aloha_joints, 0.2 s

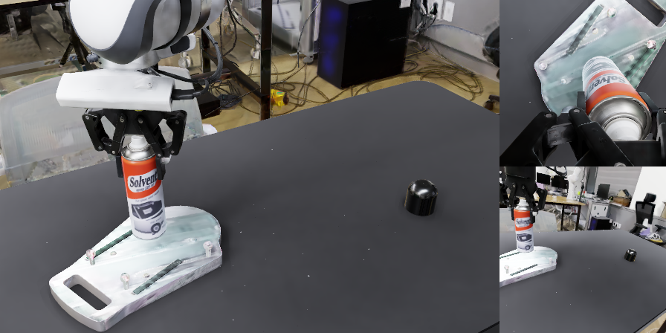R joints 17 23 11 -112 -5 135 61, 547 282 170, 0 0 -100, 51 86 0, 53. Camera -139 426 611, 77 -35 -54, -42 -91 0
[0.292, 0.405, 0.192, -1.962, -0.091, 2.352, 1.063, 0.61]

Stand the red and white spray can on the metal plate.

[0.290, 0.406, 0.196, -1.963, -0.083, 2.353, 1.059, 0.14]
